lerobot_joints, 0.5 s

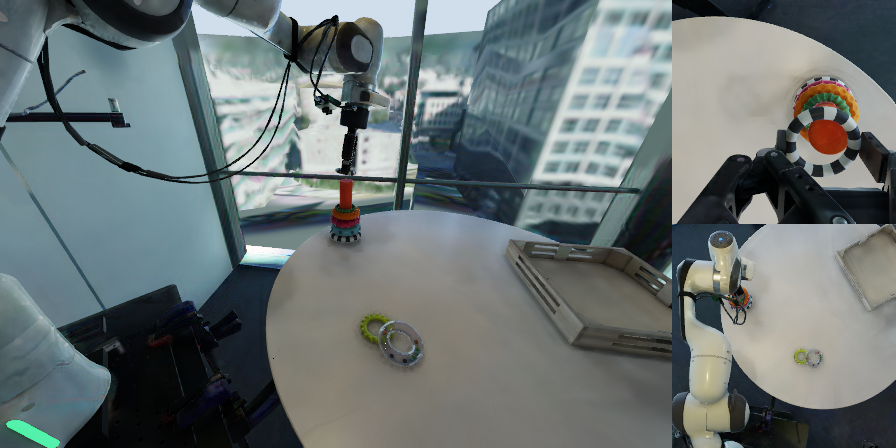R joints 4 38 4 -67 -1 93 57, 678 91 228, -21 0 -98, 71 68 -15, 60. Camera 212 -430 424, 56 68 -47, 77 -64 -1
{"j1.pos": 4.3, "j2.pos": 38.4, "j3.pos": 4.2, "j4.pos": -67.1, "j5.pos": -0.7, "j6.pos": 93.0, "j7.pos": 56.9, "grip.pos": 69}

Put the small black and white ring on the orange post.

{"j1.pos": 5.6, "j2.pos": 41.7, "j3.pos": 3.5, "j4.pos": -63.5, "j5.pos": -1.9, "j6.pos": 92.5, "j7.pos": 60.1, "grip.pos": 24}
